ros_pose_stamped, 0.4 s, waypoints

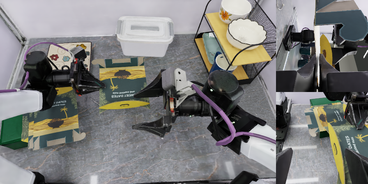R 190 -4 271, 2 100 -3, 100 -1 4, 84. L 301 110 212, 10 -99 -2, 2 -2 100, 2. Camera -2 -8 707, 49 1 -87, 0 -100 -1
right_pose: {position: {x: 0.1902, y: -0.0044, z: 0.2708}, orientation: {x: -0.502, y: -0.513, z: -0.505, w: 0.479}}
right_gripper: {position: 0.0840}
left_pose: {position: {x: 0.3011, y: 0.1101, z: 0.2121}, orientation: {x: 0.714, y: 0.044, z: 0.029, w: 0.698}}
left_gripper: {position: 0.0017}

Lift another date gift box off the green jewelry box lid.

right_pose: {position: {x: 0.2409, y: 0.0482, z: 0.2502}, orientation: {x: -0.339, y: -0.659, z: -0.574, w: 0.348}}
right_gripper: {position: 0.0848}
left_pose: {position: {x: 0.3709, y: 0.1803, z: 0.1851}, orientation: {x: 0.721, y: 0.276, z: 0.153, w: 0.617}}
left_gripper: {position: 0.0000}
